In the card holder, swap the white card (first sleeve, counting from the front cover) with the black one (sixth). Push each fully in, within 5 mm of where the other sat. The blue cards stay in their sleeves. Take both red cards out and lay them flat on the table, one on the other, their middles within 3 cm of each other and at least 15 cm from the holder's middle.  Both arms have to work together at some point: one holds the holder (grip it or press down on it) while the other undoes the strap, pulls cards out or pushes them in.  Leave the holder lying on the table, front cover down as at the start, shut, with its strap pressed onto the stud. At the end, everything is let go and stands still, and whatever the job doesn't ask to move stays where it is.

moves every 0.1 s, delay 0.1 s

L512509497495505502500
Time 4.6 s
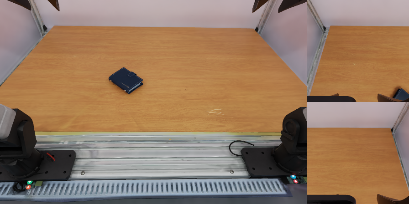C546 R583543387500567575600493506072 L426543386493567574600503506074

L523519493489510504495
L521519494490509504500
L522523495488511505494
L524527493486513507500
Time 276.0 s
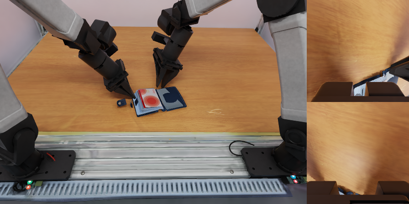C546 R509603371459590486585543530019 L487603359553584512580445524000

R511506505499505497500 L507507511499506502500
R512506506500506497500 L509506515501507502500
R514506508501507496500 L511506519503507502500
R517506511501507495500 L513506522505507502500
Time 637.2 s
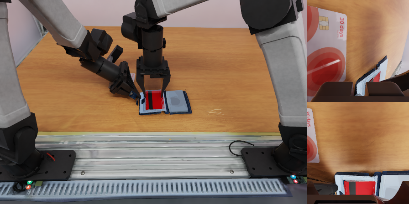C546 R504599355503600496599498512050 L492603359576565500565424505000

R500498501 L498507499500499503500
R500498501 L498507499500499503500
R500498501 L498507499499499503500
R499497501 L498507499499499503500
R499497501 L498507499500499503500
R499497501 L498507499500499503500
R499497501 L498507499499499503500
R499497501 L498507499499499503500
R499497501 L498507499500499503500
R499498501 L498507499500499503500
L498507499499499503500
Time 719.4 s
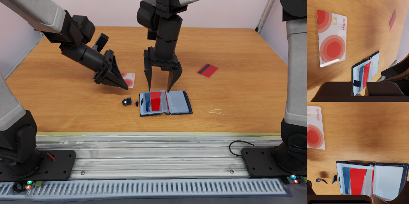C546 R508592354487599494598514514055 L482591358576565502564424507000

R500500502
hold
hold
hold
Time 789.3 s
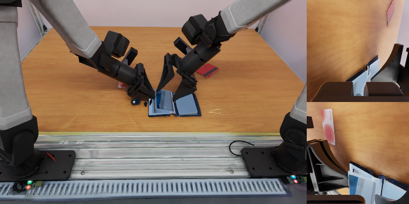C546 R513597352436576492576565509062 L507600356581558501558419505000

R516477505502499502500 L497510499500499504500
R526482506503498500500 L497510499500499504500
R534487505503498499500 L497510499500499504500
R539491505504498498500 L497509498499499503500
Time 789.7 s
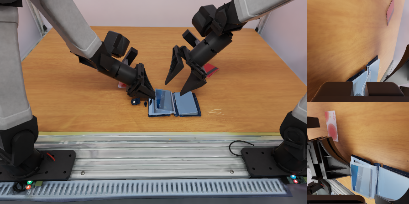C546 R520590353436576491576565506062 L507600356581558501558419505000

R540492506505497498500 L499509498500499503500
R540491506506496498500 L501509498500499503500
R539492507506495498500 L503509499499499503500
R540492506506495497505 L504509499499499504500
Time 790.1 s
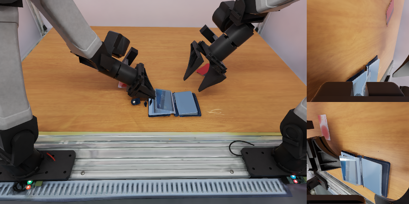C546 R534586354438578491578562504062 L507600356582558501558418505000

R541492506506495497505 L504509498499499504500
R541493506506495497500 L504509498499499504500
R542493507507495496500 L501509498499498504500
R544494506507495496500 L500509498499498503500
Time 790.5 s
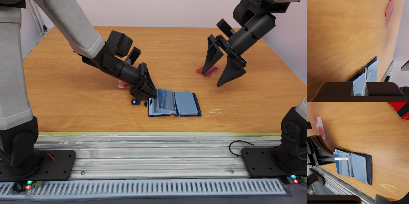C546 R546582355440579491579561504066 L509600356581558501558419504000

R544495506506495495500 L498509497499498503500
R530500505506495495500 L498506497499499503500
R516504503505494496500 L497503497499499504500
R508506499502495497500 L497500496499499503500
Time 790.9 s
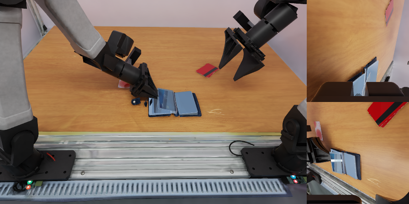C546 R557579357441581495580559508066 L510600356581558501558419505000

R506506499501497497500 L497496496500499503500
R505505499500498497500 L499491496500499504500
R504505499500498497500 L501486497500499504500
R503505499 L504483498500500505500
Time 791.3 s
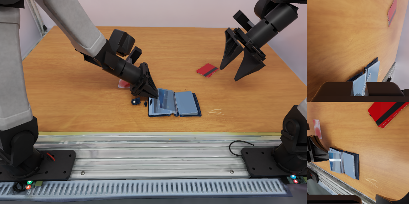C546 R558579357442582495581558511066 L509600356579562501562422507000

R502504499 L508480499501500505500
R501503499 L511477502503501505500
R501502499 L513474504504500505500
L517472507505500505500
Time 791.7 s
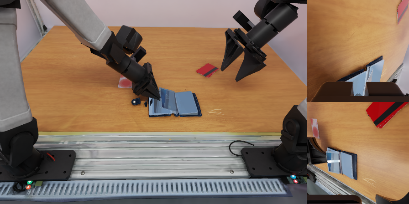C546 R559579357444583495582556512066 L511600354571570498570430510000

L520473508505500506500
L522474508505500507500
L523476508504499507500
L522485508503499507500
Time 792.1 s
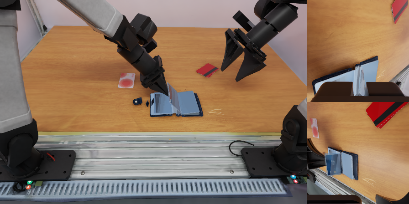C546 R559580357444583494582556512066 L517595354563578498578438507000

L520496507502498507500
L518504504500498508500
L517505502499498509500
L517507503499498509500
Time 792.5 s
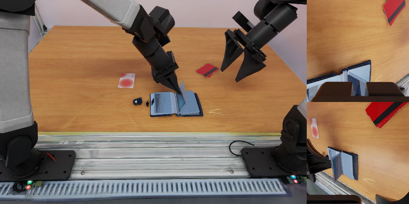C546 R559580357444583494582556512066 L524594356554584499584446505000

L518509505500498509500
L512510504500498506500
L506510503500498502500
L498497502499498498500
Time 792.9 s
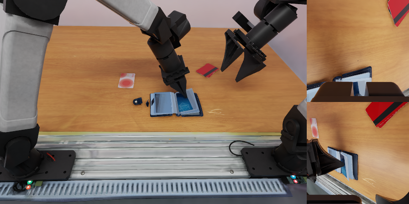C546 R559580357444583494582556512066 L529599356545589500589455505000

L494485502499498495500
L490478500499499494500
L487472497499499492500
L475469499499499486500
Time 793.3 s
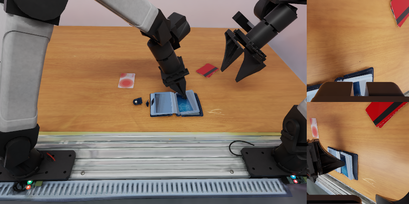C546 R559580357444583494582556512066 L528599356545589500589455506000

L465469501500500481500
L469476499498501484500
L467479495498503484500
L466480493499504481500
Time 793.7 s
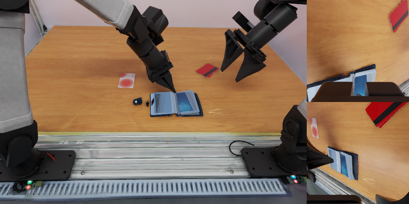C546 R559580357444583494582556512066 L519595359556583504582444509000

L472480489499505484500
L469483493500504486500
L466486493501505486500
L473488492500505489500
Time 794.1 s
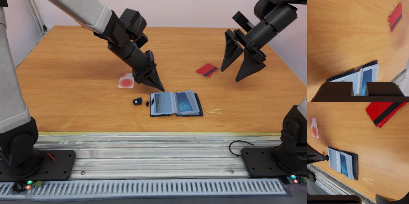C546 R559580357444583494582556512066 L509593358566575503575434509000

L473489494501505490500
L476488493502505489500
L474489492502504489500
L481488494502504491500
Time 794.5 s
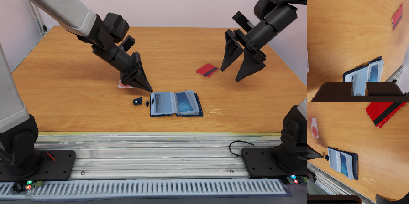C546 R559580357444583494582556512066 L500594358570571502571430510000

L485487494503504491500
L487487494503504491500
L485489494502503492500
L487489495502503492500
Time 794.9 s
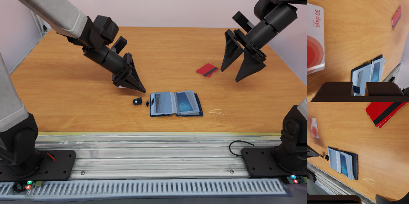C546 R559580357444583494582556512066 L495594358573569502568427509000

L488488495503503493500
L488489494502503493500
L488489494502502493500
L488490493502502493500
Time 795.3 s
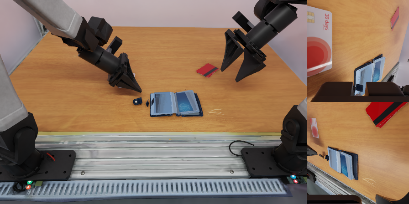C546 R559580357444583494582556512066 L492594358575566502566425508000

L491490493501502494500
L495488494502502494500
L497488494502502495500
L497488494501502495500
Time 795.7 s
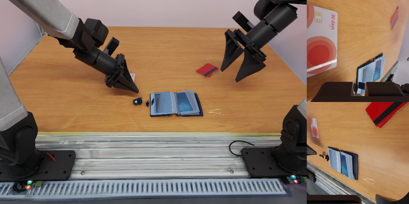C546 R559580357444583494582556512066 L490595358576565502565424508000

L497489494501502495500
L497488494501501495500
L498490496501501496500
L499494497
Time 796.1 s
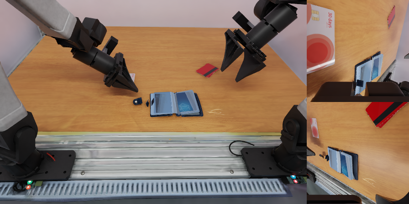C546 R559580357444583494582556512066 L490593357578563502563423506000

L499498498
hold
hold
hold
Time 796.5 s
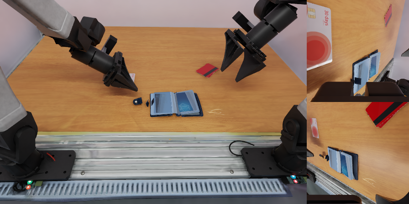C546 R559580357444583494582556512066 L490592357579562501561421506000

hold
R486505498 L508504499500500507500
R472509497500501500500 L517507497500501514500
R461513493 L524508499501501519500
R458512489497503500500 L528506506503500521500
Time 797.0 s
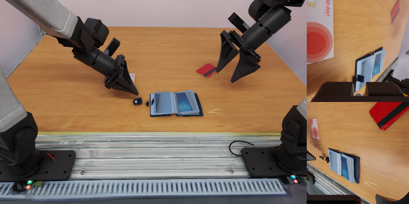C546 R554582358444583495582556514066 L491593353574568497568427506000

R459510489497505500500 L527507510504499522500
R459509490497506500500 L526512509502498524500
R459508489497506499500 L519518510502496520500
R460509490498506499500 L513520511502495515500
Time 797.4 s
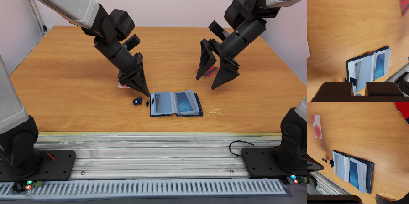C546 R540587355443582494581557514066 L500594352558581494581442501000

R475507492498506498500 L506516511501495510500
R479508493497506498500 L506514509501496508500
R480509495498505497500 L508511508501497507500
R478510494499504497500 L509511506501498506500
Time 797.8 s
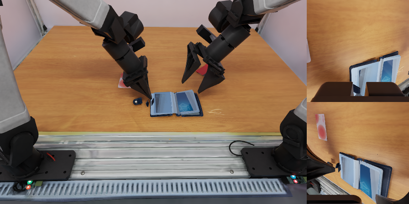C546 R530589354442581495581558511066 L501597353550586497586450502000

R485510493498503497500 L509509506500498505500
R493513495497503497500 L507508506500498504500
R497516497498503497500 L507506506500498503500
R498518497499502497500 L507505505
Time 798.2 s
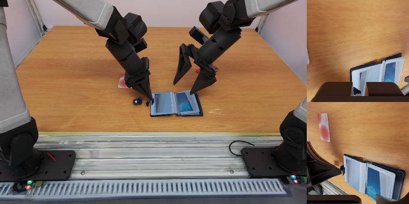C546 R525590353442581496581558510066 L502599353548588497588452503000

R498517495499501497500 L507504505
R499514495 L507505505
R500510496 L505504503
R500507496 L503503502
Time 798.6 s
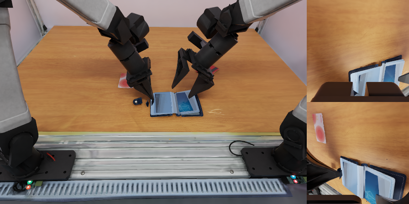C546 R525594353443582495581557509066 L503600354546589497589454503000

R500509496499501498500 L502501502
R501512495498501497500
R501514494497501496500
R502514494497500496500
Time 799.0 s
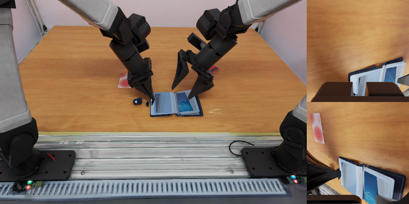C546 R525595353443582495582557507066 L503600355546589498589455504000

R501511495498500497500
R501509495498500497500
R501509495
R501508495
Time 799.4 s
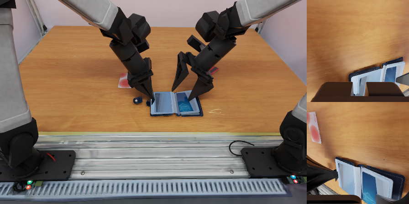C546 R525596352444583494582556507066 L503600355546589498589455504000

R500508495
R501508495
R501508495
R501508495
R501507495
R501507495
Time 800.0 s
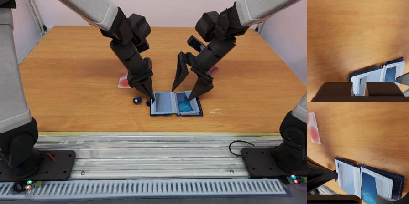C546 R525596352444583494583556506066 L503600355545589498589455504000

R501507495
R501507495
R501507495
R501507495
R501507495 L500502499
R501507495 L500505498499500500500
R501507495 L499507497498500501500
R501507495 L498509496497500502500
R501507495 L498509495497500502500
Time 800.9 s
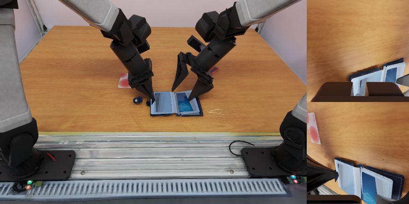C546 R525596352444583494583556506066 L504601355545589498589455504000

R501507495 L498510495497500502500
R501507495 L498509495497500502500
R501507495 L498508495497500502500
R501507495 L500508495497500502500
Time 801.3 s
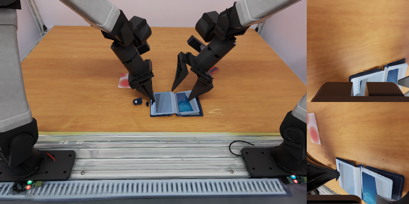C546 R525596353444583494583556505066 L504602355545589497589455505000

R501507495 L501508495498500502500
R501507495 L502508495498500503500
R501507495 L502508495498500503500
R501507495 L503508495498500503500
